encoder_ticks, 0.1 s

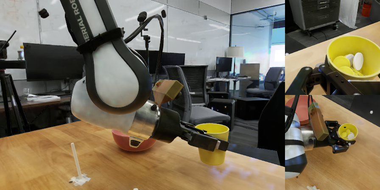R joints 2 36 -5 -121 -143 131 -15, 677 -126 101, 80 -49 -35, -52 -86 4, 73. Camera 253 -354 280, 64 76 -14, 76 -65 -2
2065,2453,1993,673,420,3538,1877,73

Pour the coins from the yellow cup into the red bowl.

2110,2385,1983,615,408,3536,1765,33
